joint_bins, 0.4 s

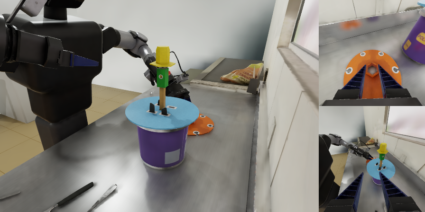R joints 22 -92 -41 -121 18 -55 22, 313 -157 339, 24 93 -26, 97 -25 0, 50. L joints -1 79 -22 -124 13 19 34, 438 258 59, 80 -36 -47, -41 -91 0, 39. Camera 666 -477 424, -42 81 -41, 89 46 0

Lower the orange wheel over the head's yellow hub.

128 128 128 128 128 128 128 125 127 120 123 134 124 126 132 174
